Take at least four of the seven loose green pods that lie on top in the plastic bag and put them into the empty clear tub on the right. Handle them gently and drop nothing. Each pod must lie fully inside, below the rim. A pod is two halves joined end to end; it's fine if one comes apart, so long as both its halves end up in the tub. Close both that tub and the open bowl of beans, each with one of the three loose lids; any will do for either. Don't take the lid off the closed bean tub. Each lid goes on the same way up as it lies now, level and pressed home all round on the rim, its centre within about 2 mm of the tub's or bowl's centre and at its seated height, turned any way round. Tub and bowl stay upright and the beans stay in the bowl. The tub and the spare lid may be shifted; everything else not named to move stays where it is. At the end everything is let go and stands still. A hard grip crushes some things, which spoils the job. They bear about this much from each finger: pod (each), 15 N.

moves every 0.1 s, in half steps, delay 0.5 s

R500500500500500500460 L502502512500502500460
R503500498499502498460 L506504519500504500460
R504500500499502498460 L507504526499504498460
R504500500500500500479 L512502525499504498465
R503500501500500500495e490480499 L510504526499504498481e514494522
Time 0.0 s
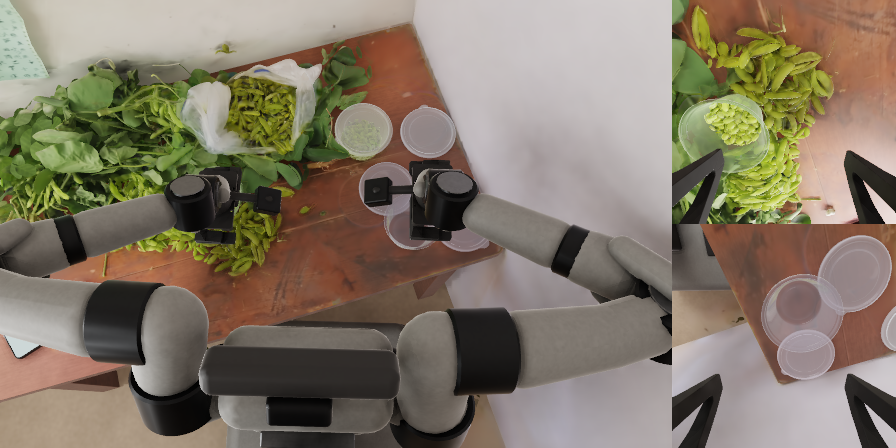C573 R539747327500600500504500600089e590661269 L450759329501600498495498400089e392672281

Re487476501 L513506523499506498494e516492521
R502496508 L511500528502506499500
R498494508 L513500527502506499500
L510502526
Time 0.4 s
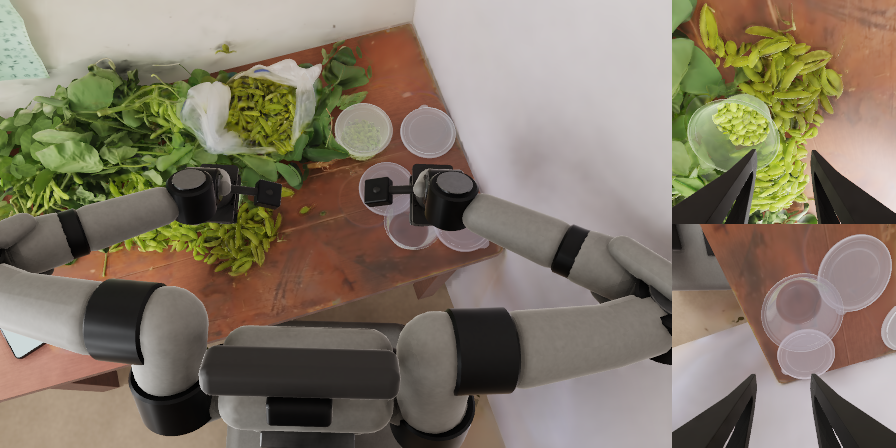C573 R539747327500600500504500600036e590661269 L450759333501600498495498400033e393672283

L511504524499504498500
Re489480501 L512504525
Re488480502 L511504524499506498500
L512504525499506498500
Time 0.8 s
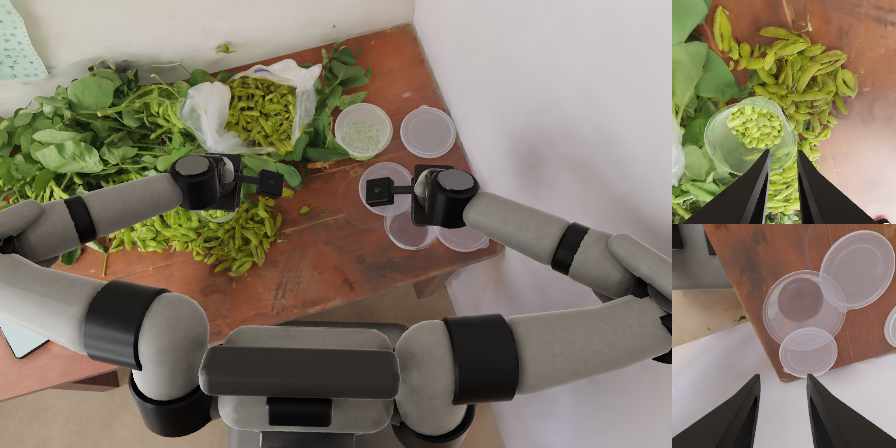C573 R539747327501600499505501600033e589658269 L451760339500600498492498400020e395672286

R497496504 L511506524499506498500
L512504525
L510504522
L510504522499506498500
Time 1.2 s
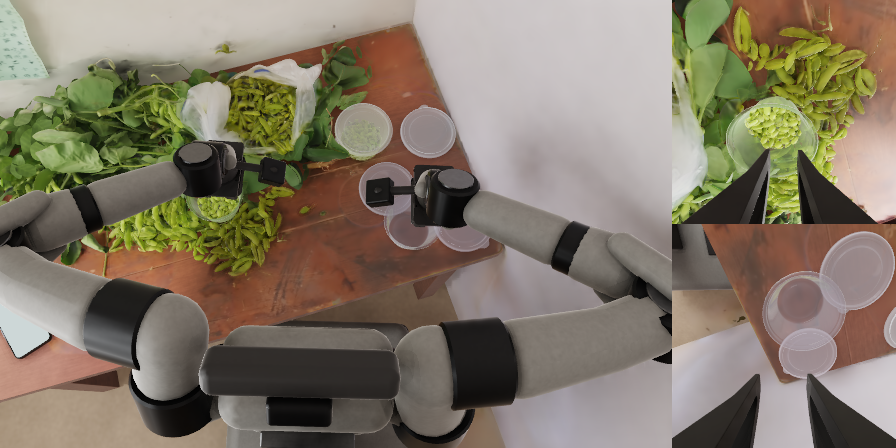C573 R540748326501600499505501600033e588657269 L451761345500600498491499400020e397674289

R501504497e489484501 L510506522499506498500
Re489482501 L511506524
R500496504 L511506524499506498500
R498496505 L513508523497506499500
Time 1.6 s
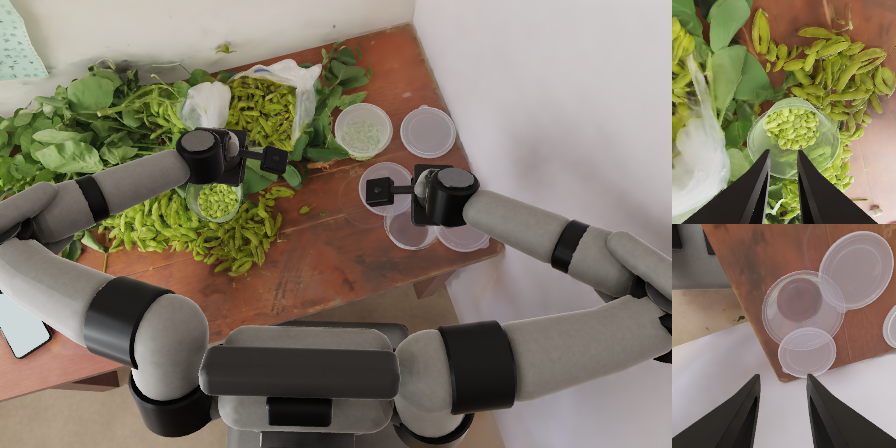C573 R539747327501600500505500600033e587656269 L452761351500600499489499401020e398675292

L510508522497506499500
L513506523499506498500
L511506519
L509506520
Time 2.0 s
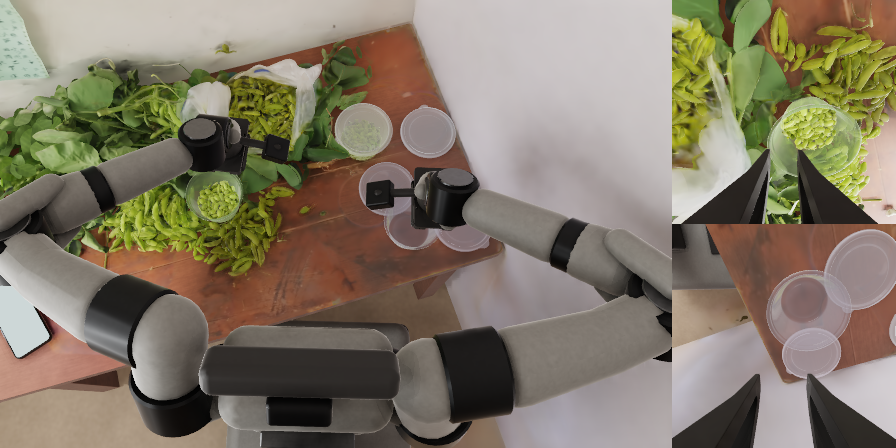C573 R539748326501600498505501600033e586654270 L453761357500600500487500401020e400677295

Re491486500 L510508522499506498500
Re491486500 L511508524499506498500
R500496504 L513508523
R500496504 L513506523497506499500
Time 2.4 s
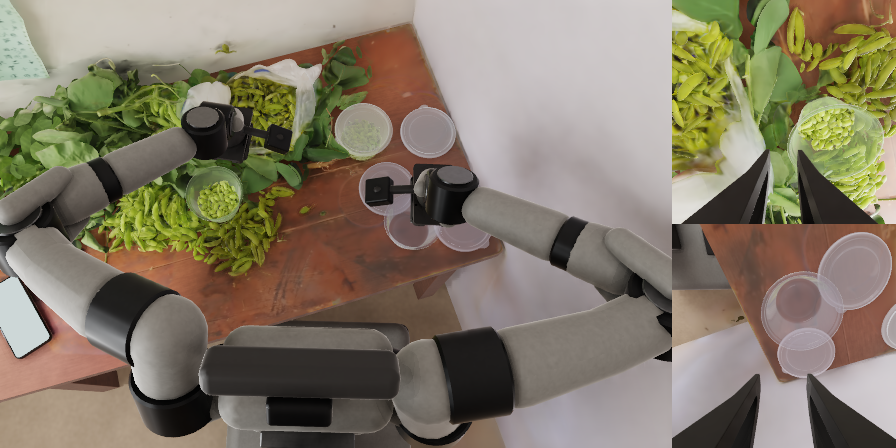C573 R539747327501600500505500600033e586654270 L454762362500600500484500401020e403679298

L513506523497506499500
L511506524499506498500
L511508519
L511508519
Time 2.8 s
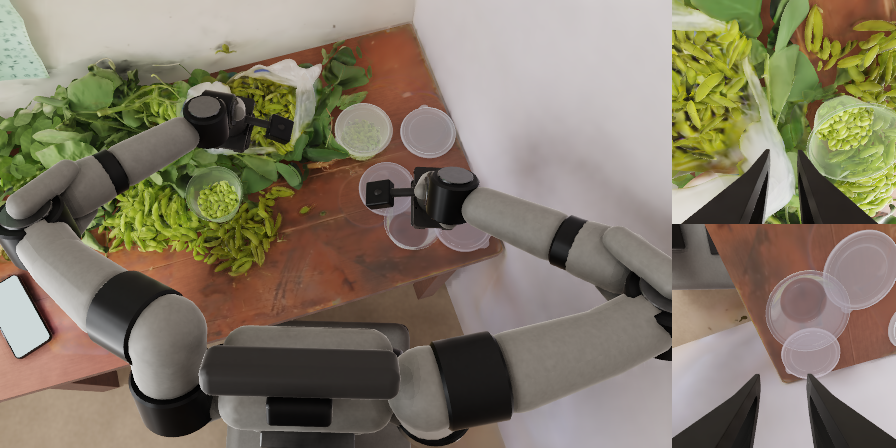C573 R539748326501600499505501600033e585652270 L454763368500600500482500402020e405680301

L512508521497506499500
L511508524499506498500
Re492488502 L513508523
Re491488500 L510508522497504499500
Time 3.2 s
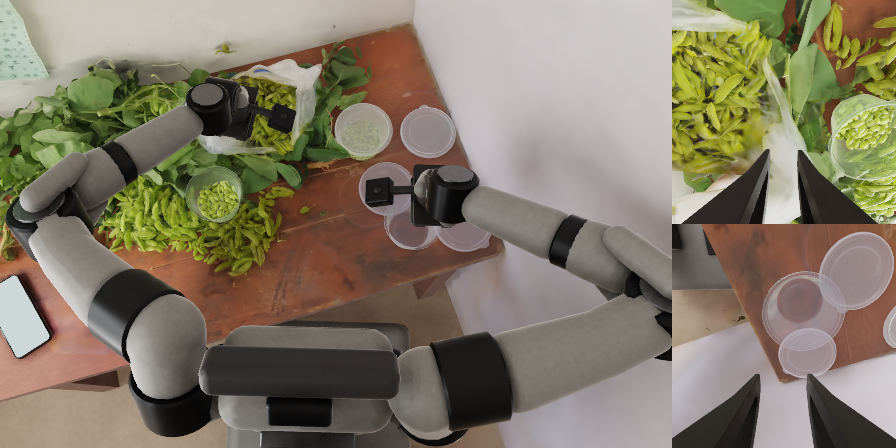C573 R539747327501600500505500600033e585652270 L455763374500600500480500402020e408682304

R500496504 L511508524497506499500
R499498503 L513508523499506498500
L512508518
L511508517497506499500
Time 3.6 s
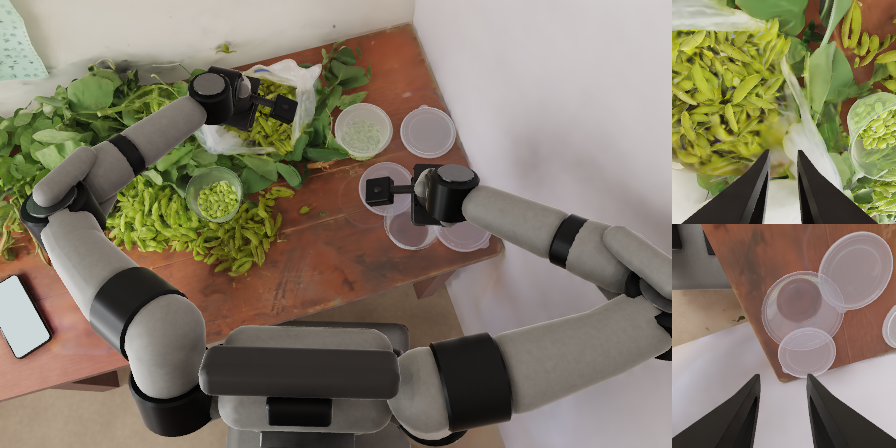C573 R539747327501600499505501600033e585652270 L456764380500600500478500402020e411684306

L511508517
L510506515
L510508510
L508506510499504498500
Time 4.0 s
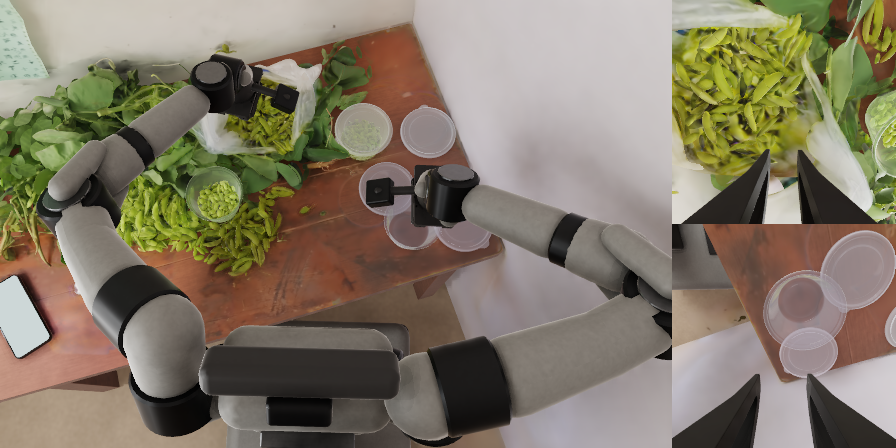C573 R540747327501600499505501600033e584651270 L456765385499600501476500403020e415686309

L508506510
L508506507
L508506507
Re492490502 L507506505497504499500
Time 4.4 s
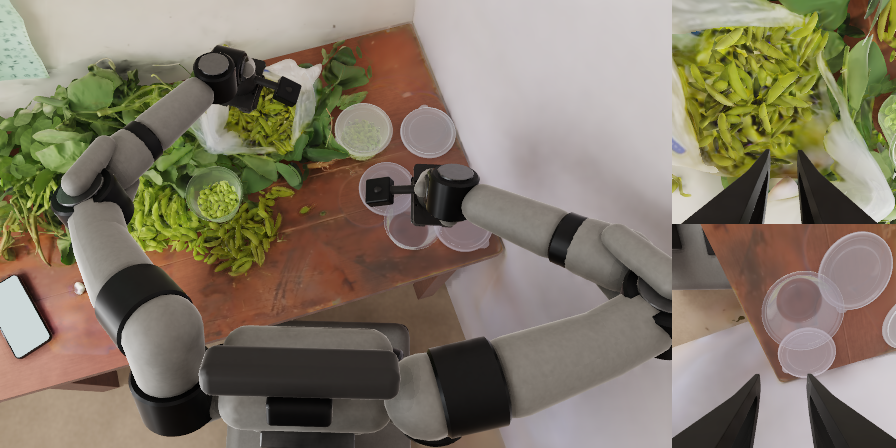C573 R539747327501600500505500600033e584650270 L457765390499600500475500403020e419688311

Re492490502 L507506505
R499498503 L509506504
L509504504499504498500
L506506503
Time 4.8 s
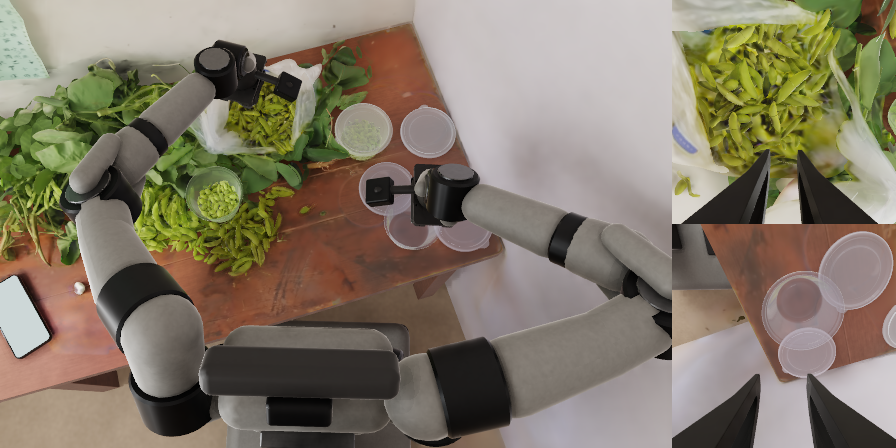C573 R539747327501600500505500600033e584650270 L458766392499600501474500404020e421688313

L505506504
L505506504
L509506504
L509506504500504500500
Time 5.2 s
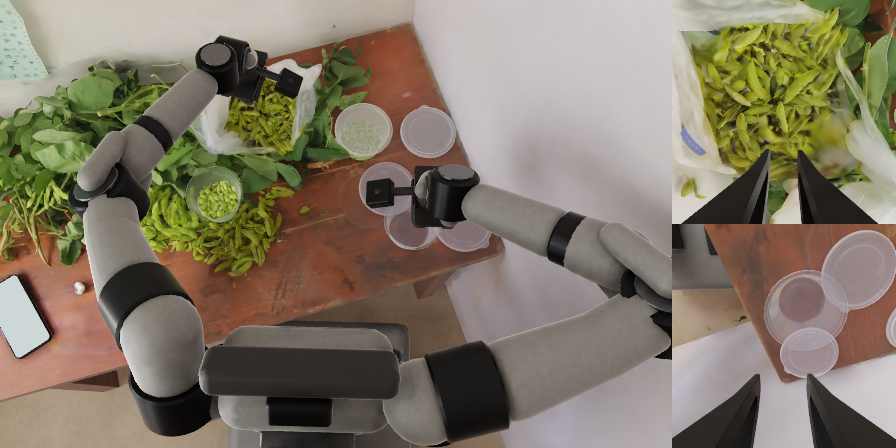C573 R540747327501600499505501600033e583649270 L458766394499600500473500404020e423689314

L508506502
L505506502
L504504500
L505504497
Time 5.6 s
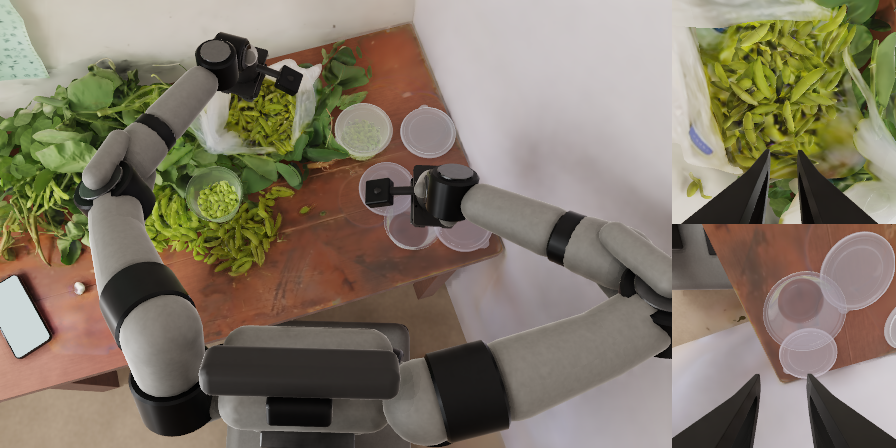C573 R539747327501600499505501600033e583649270 L458766396499600501472500404020e425689314

L505504497
L505504497
L504504495
L504504495
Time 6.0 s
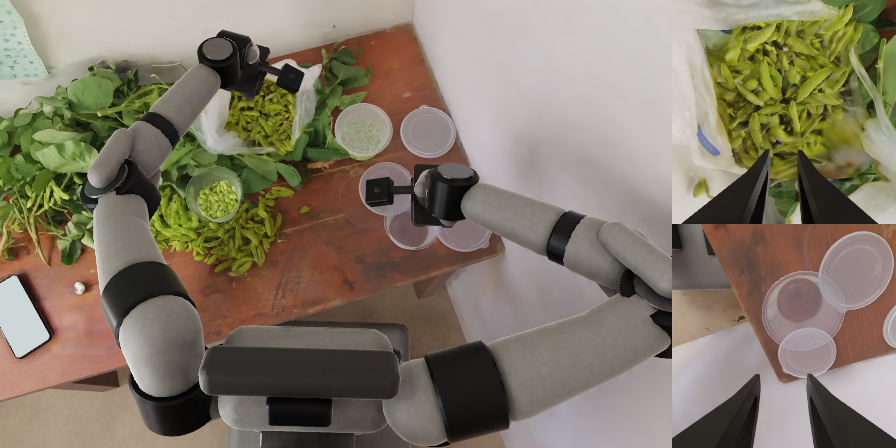C573 R539747327501600499505500600033e583649270 L458766398499600501471501404020e427690315

L501504497
hold
hold
hold
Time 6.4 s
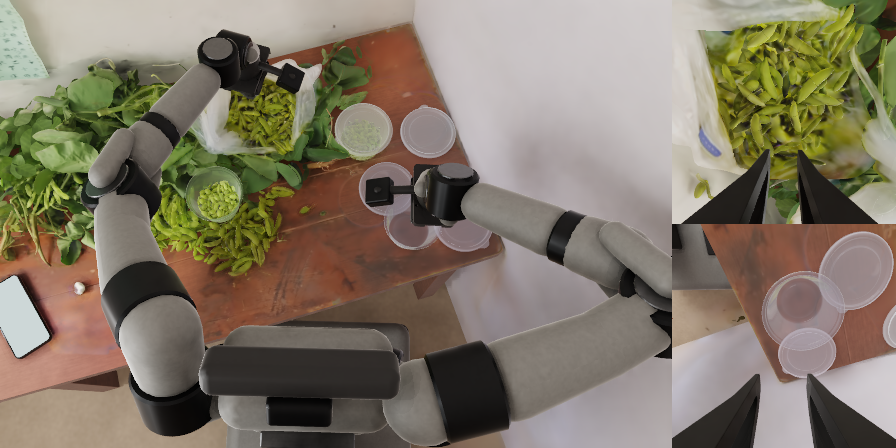C573 R539747327501600499505500600033e583649270 L459767398499600501471501404020e427690315

hold
Re480476502
Re466460505
R499492507
R496490514
R504502500
R502504495
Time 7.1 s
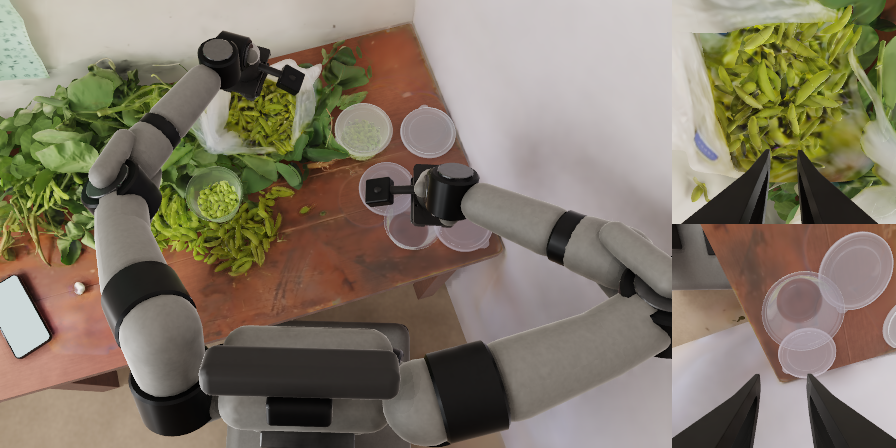C573 R539748327500600499505501600033e582649270 L459767397499600500471500404020e427690315

R503502496
hold
hold
hold
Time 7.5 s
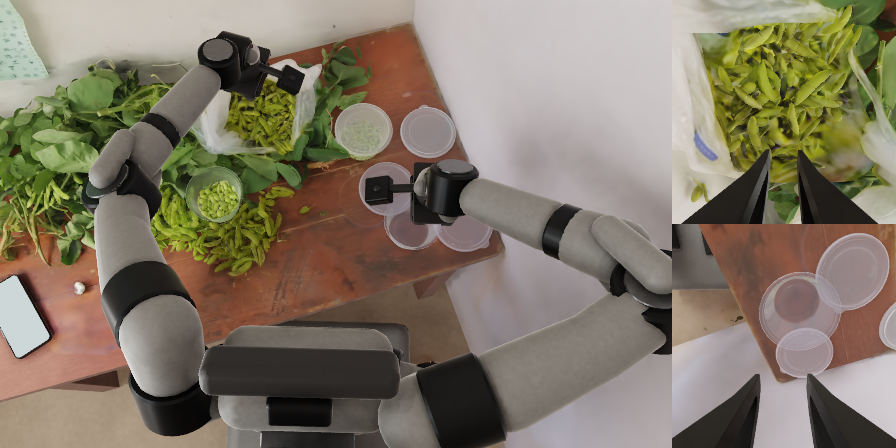C573 R539747328501600500504500600033e579645271 L459767397499600500471500404020e427690315

hold
hold
hold
R502504512 L500498500500496500500
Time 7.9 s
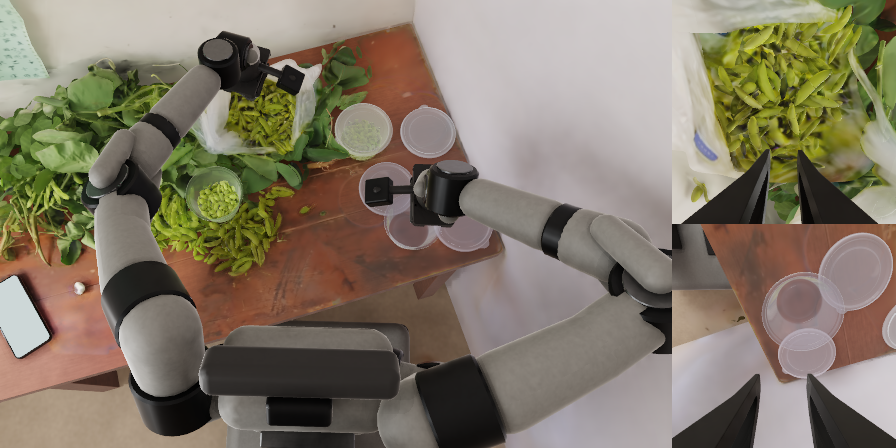C573 R539747327501600500505500600033e579644271 L459767397499600500471500404020e427690315

R504508523 L497498499500494500500
R504510528 L496500497500490500500
R497512524 L498498497499490498500
R497512527 L498500497499490498500
R499512528 L493502495498490501500
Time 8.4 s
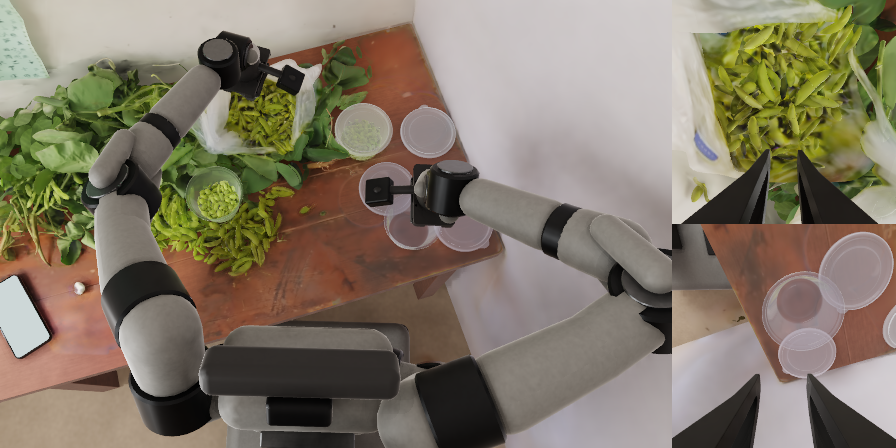C573 R539747328501600500505500600033e578644271 L459767397499600500471500404020e427690315

R501512527 L494500497498490501500
R500510516 L497500495500492500500
R500510516 L498502497500492500500
R500512521 L496504497500490500500
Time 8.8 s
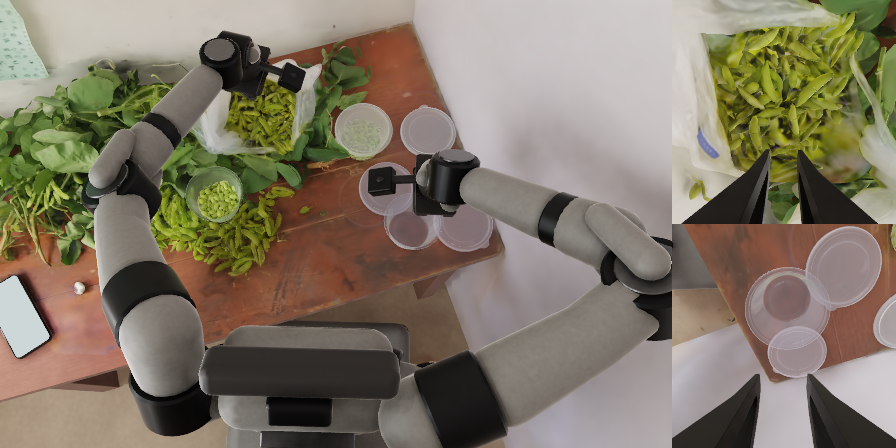C573 R541749333501600500506499600033e578646275 L459767397500600501475501403020e427690315

R502512529 L495504498500490500500
R500512525 L496506497500490500500
R498514526 L496506497500490500500
R498512526 L498506497500490500500
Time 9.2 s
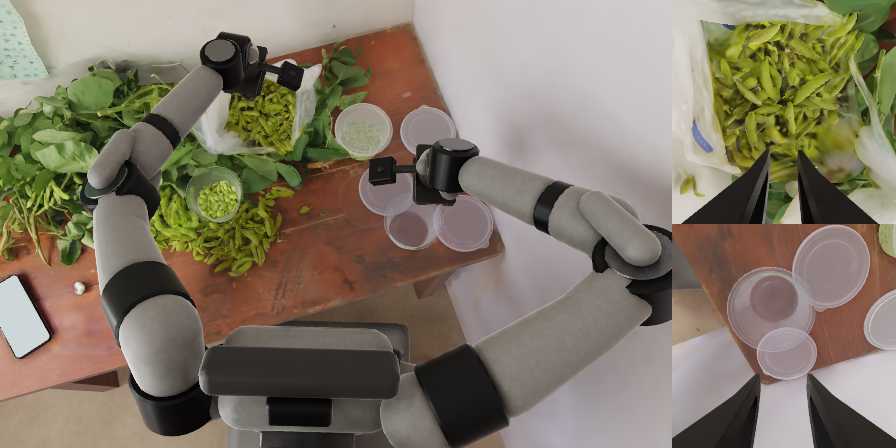C573 R541750338501600501506499600033e577647279 L458767397500600500480500402020e426690315

R500514525 L501506497502490499500
R500510516 L499504498502492499500
R500510516 L500510500
R498512522 L498516501
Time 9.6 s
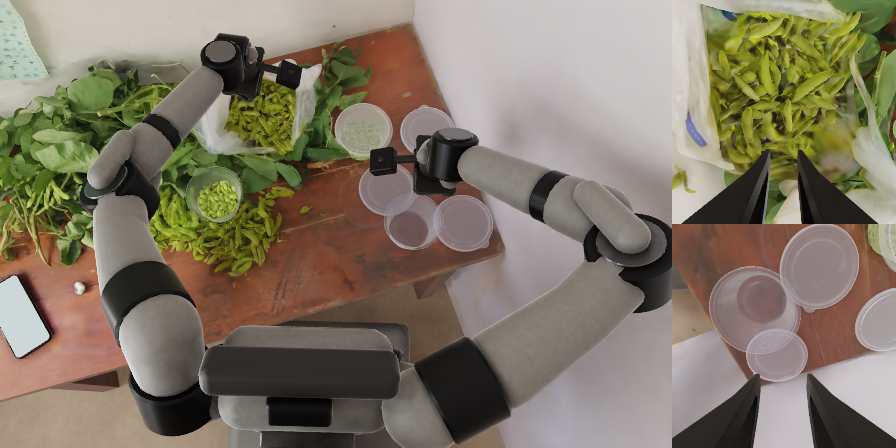C573 R542752343501600501506499600033e576649282 L457767396499600499486499401020e426690315

R499512528 L499520503
R500514525 L499518503
R499514523 L499518503503496501500
R500514525498498501500 L500516504
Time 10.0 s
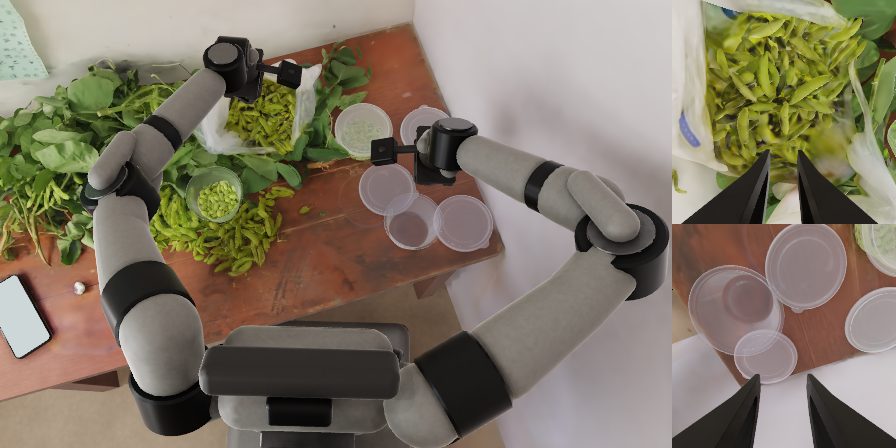C573 R542754348501600501506499600033e575651286 L457768396500600499491499400020e426691315

R500514525 L502516503
R500510516 L498512505
R500510516 L499506507
R498512522 L499500507
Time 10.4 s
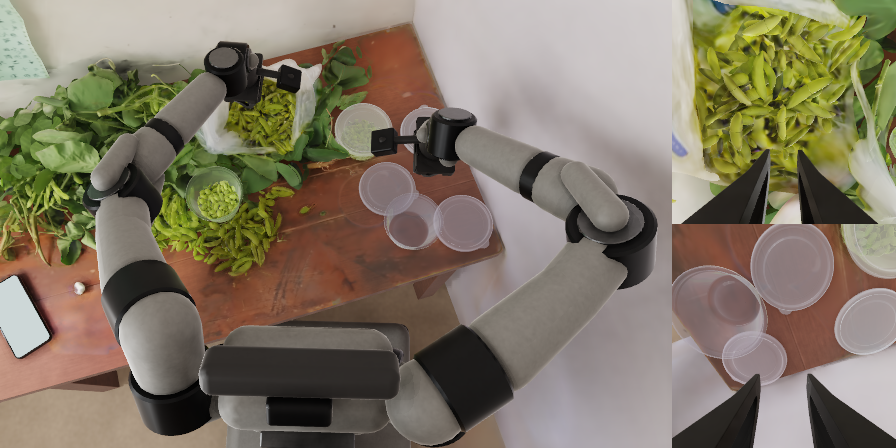C573 R543756354501600501506499600033e573654289 L457771395500600499492499400020e427692315

R501512527 L501498506
R499514523 L500498504
R499516523 L500498504
R499516523
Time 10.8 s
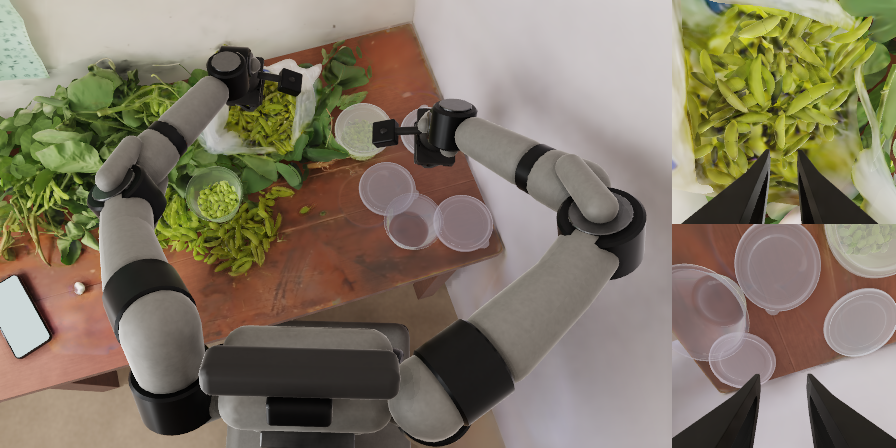C573 R543757358501600501505499600033e572656292 L457774395499600498493498400020e428694315

R499516523
R500510516
R498510517
R499512519
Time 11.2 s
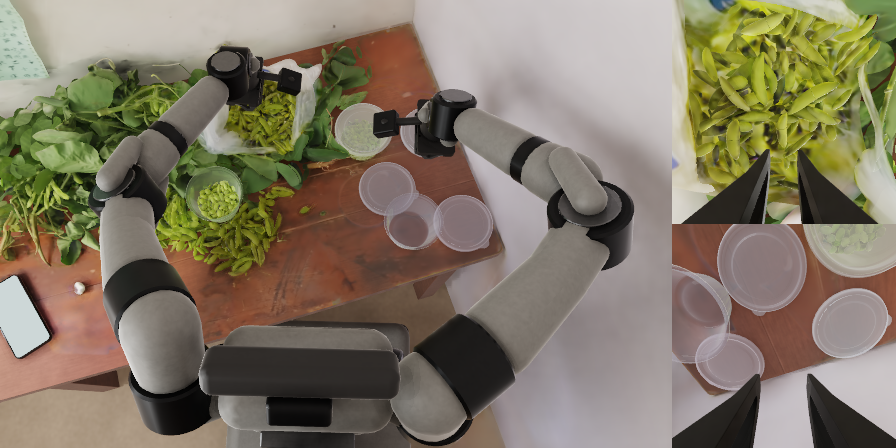C573 R544759364501600501505499600033e570659295 L457774395499600499493499400020e428694315

R500516525
R499516523
R499516523498498501500
R498514522
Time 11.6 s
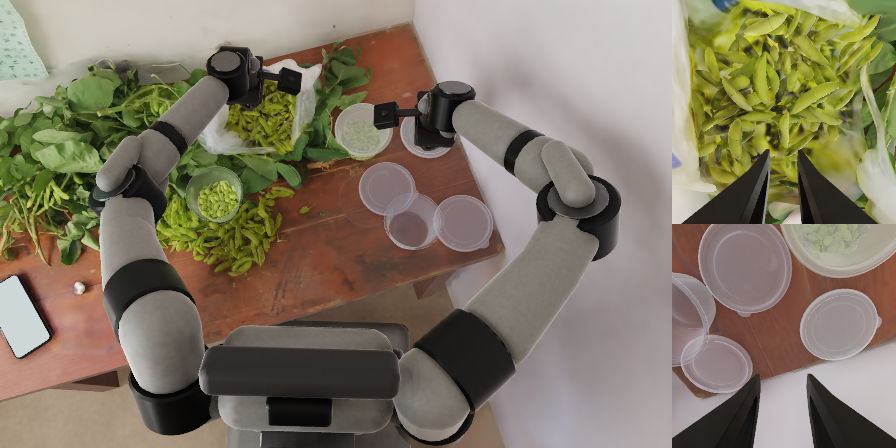C573 R545761369501600501505499600033e569661298 L457774396499600500493500400020e428694315

R500516521
R499514514
R498512513
R500512512
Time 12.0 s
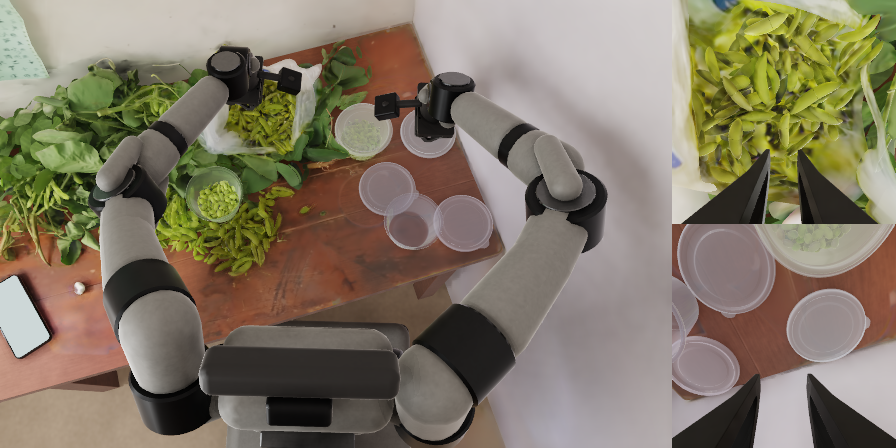C573 R545762374501600501505499600033e566664301 L457774396499600500493500400020e428694315

R501510513
R500512512
R499512510
R498510508
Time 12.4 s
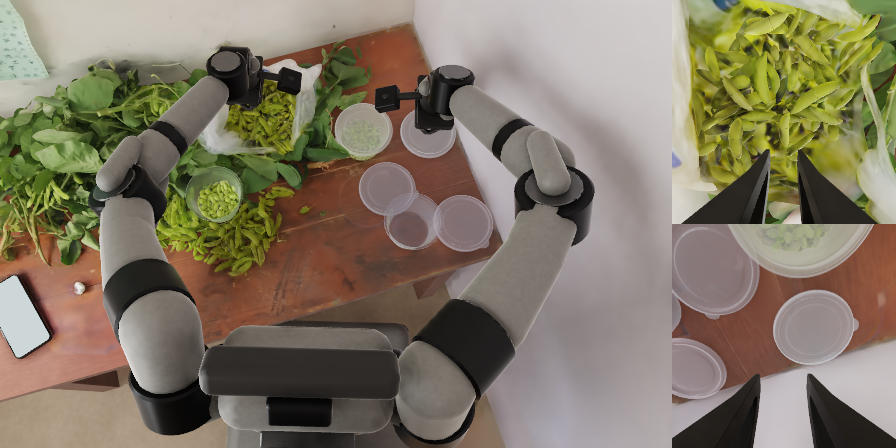C573 R546764379501600502504498600033e564667303 L457774396499600500493500400020e428694315

R498510505
R499508507
R498510505
R498510505
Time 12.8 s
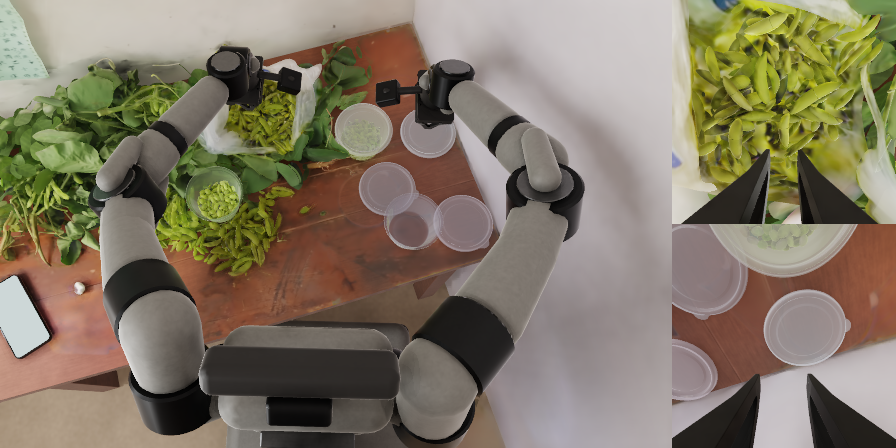C573 R546765382501600502504498600033e562669305 L457774396499600500493500400020e428694315

R499510503
R500508504
R500508504
R498508505
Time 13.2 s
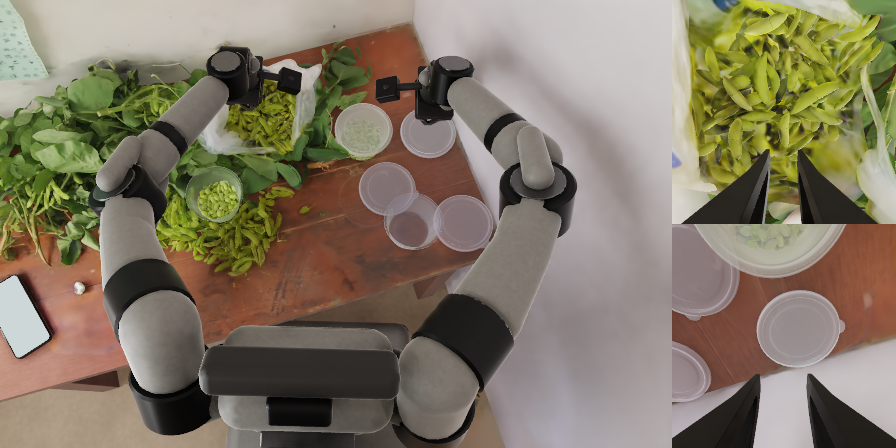C573 R546766385501600502504498600033e561671307 L457774396499600500493500400020e428694315

R497510504
R500510504
R500510504
R501510502
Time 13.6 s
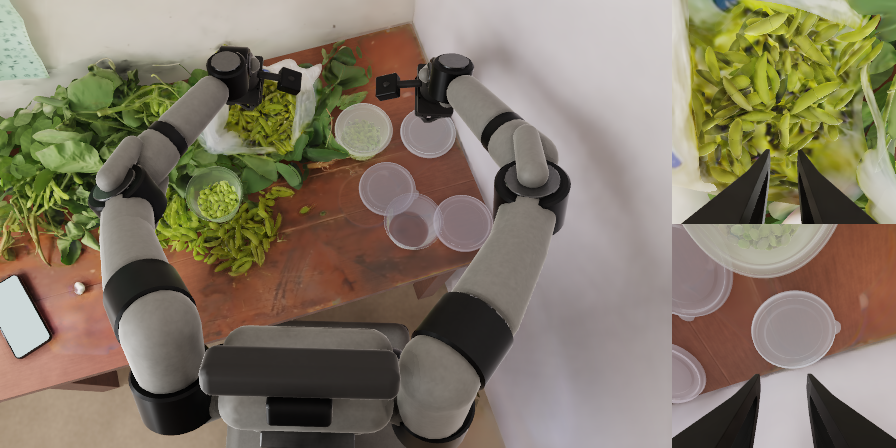C573 R546767387501600502504498600033e560672308 L457774396499600500493500400020e428694315

R499508498
R497506495
R500504496
R500504496
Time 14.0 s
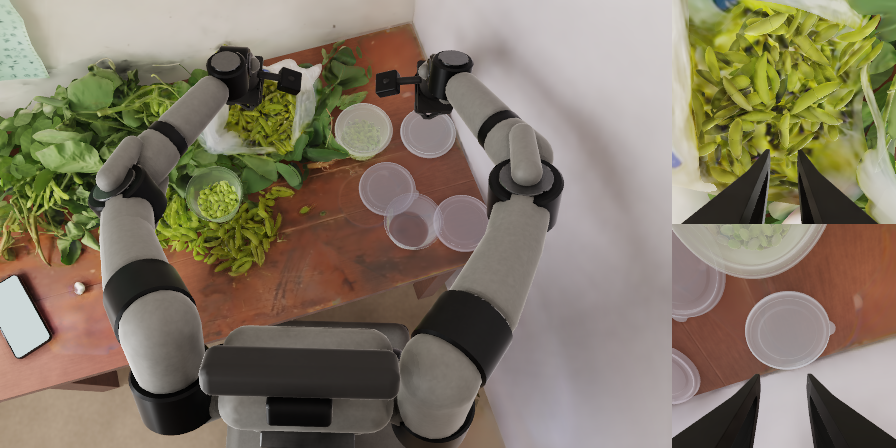C573 R546767389501600502504498600033e558674309 L457774396499600500493500400020e428694315

R500504496
R500504496
R499504498
hold
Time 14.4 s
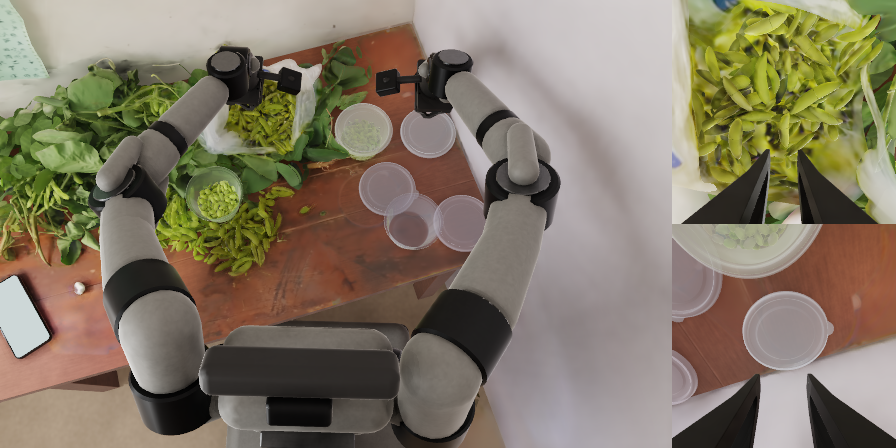C573 R546768389501600502504498600033e558674309 L457774396499600500493500400020e428694315

hold
hold
hold
L500512500
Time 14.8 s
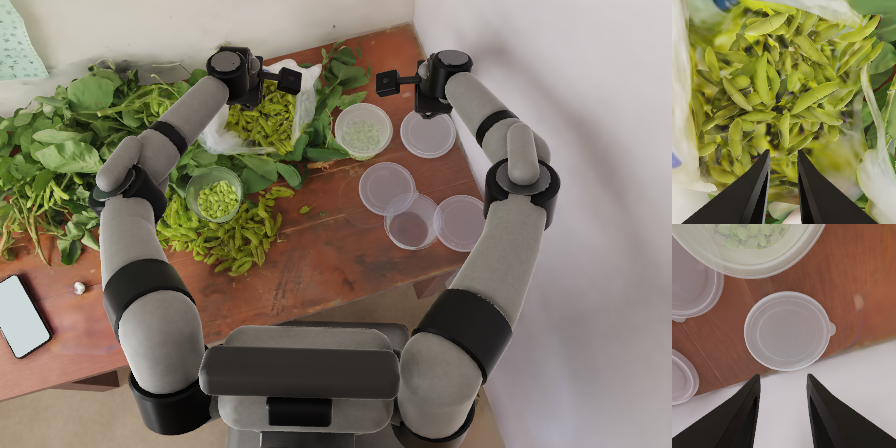C573 R546768389501600501504499600033e558675309 L457774396499600500493500400020e428694315

L499524503
L501532502
L503532501
L507530501
L505520502
L504514500
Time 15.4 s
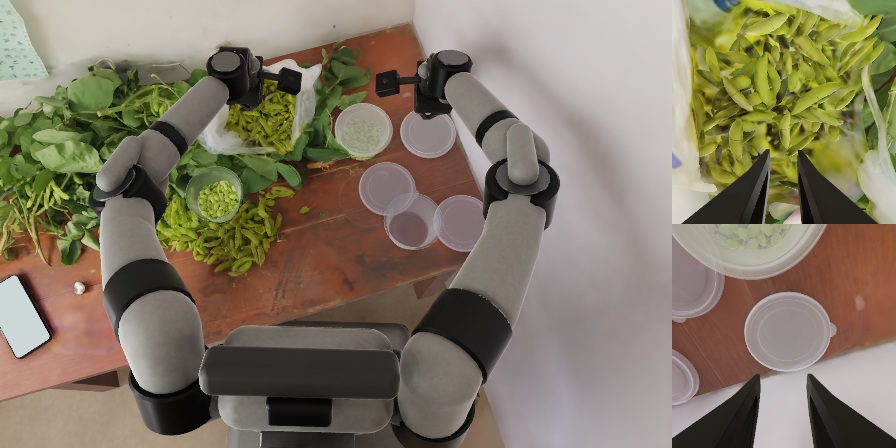C573 R546768389500600501504499600033e558675309 L457775396499600500494500400020e428694315

L502512503
L502510503
L504510500
L504506500499502498489
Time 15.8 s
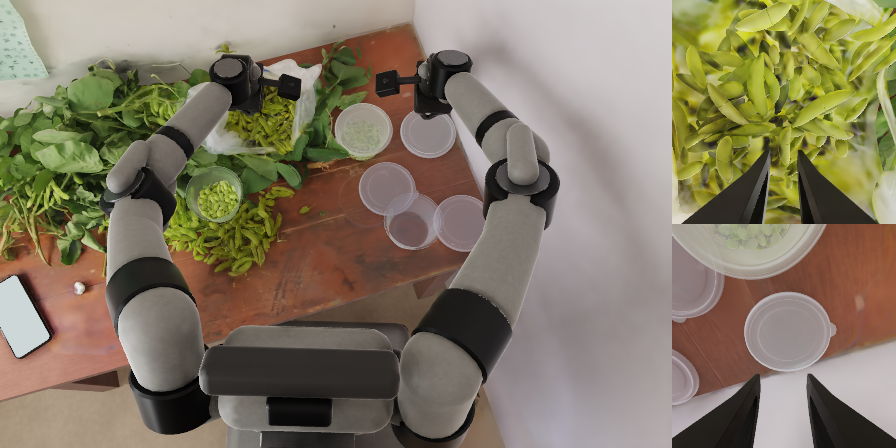C573 R546768389501600501504499600033e557675309 L456781396499600500494500400020e430697315

L504502503500502500489
L501500502500502500494
hold
hold
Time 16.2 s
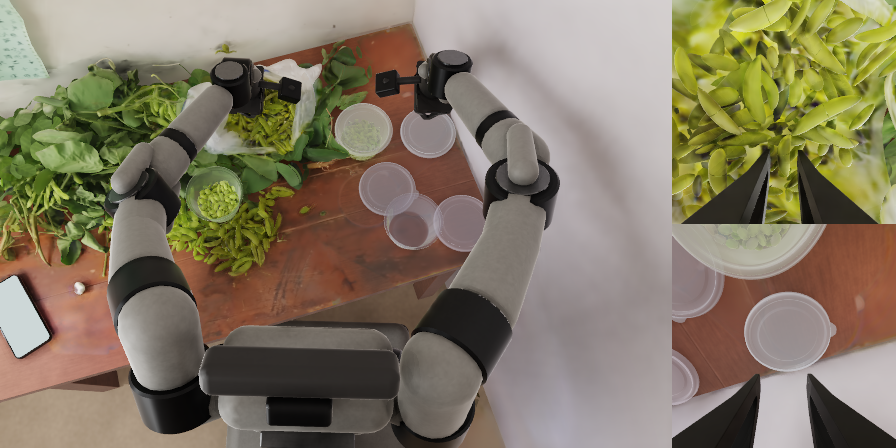C573 R546768389501600501504499600033e557675309 L456783396499600500494500400020e432698315

hold
L500492500
L500484500
L501476497
